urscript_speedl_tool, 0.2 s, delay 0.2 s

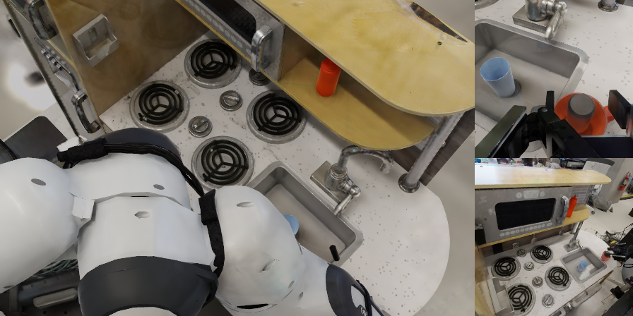R 192 1094 262, 25 58 78, 95 1 -31, 58. Camera 1155, 0 90 43, 100 0 0

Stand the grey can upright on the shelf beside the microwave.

speedl(in_tool([0.000, 0.000, 0.000, 0.00, 0.00, 0.00]), a=5)
rq_move(97)
